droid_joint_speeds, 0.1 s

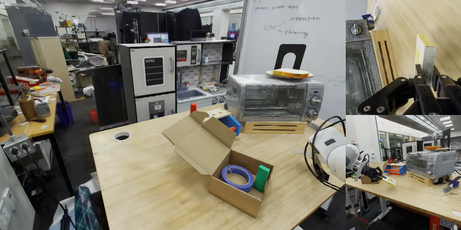R joints 11 3 11 -157 -88 122 67, 410 -25 90, 45 -73 -52, -27 45 -85, 12. Camera 266 634 475, 76 -47 -44, -52 -85 0

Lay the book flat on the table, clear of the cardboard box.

[0.00, 0.17, -0.01, 0.06, -0.05, -0.03, 0.09, 1.00]
